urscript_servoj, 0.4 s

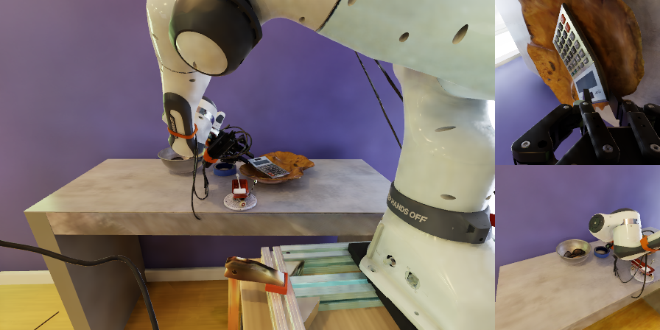R joints 84 68 -52 -97 0 123 54, 553 233 74, 25 -76 -59, 26 64 -72, 28. Camera -288 311 387, 92 -8 -37, -9 -100 0
servoj([1.4645, 1.1933, -0.9152, -1.6911, 0.0063, 2.1452, 0.9418])
rq_move(172)

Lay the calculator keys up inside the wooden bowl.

servoj([1.5460, 1.0737, -0.9958, -1.6357, -0.0297, 1.9426, 0.9112])
rq_move(174)
